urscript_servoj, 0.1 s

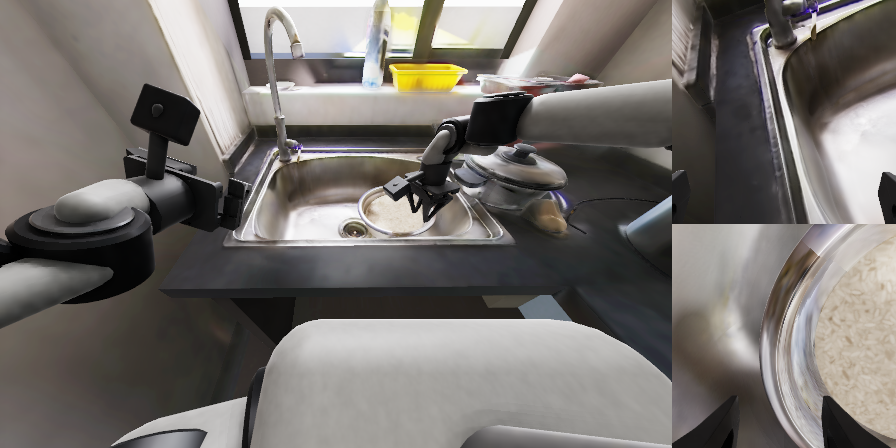R joints -87 60 -78 -119 5 28 -83, 409 -150 -35, -12 -5 -99, 93 35 -13, 39. L joints -151 121 -127 -142 76 39 11, 325 249 114, 93 -6 -36, -17 -95 -28, 89. Torso joints 320. Base. Camera 65 61 282, 70 0 -72, 0 -100 0
servoj([-1.5201, 1.0426, -1.3596, -2.0768, 0.0866, 0.4960, -1.4469]) # right
rq_move(143) # right
servoj([-2.6372, 2.1108, -2.2099, -2.4832, 1.3233, 0.6736, 0.1866]) # left
rq_move(2) # left
set_torso([0.320])
set_base([0.000, 0.000, 0.0000])

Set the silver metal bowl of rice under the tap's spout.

servoj([-1.5157, 1.0347, -1.3657, -2.0768, 0.0866, 0.5112, -1.4420]) # right
set_base([0.000, 0.000, 0.0005])
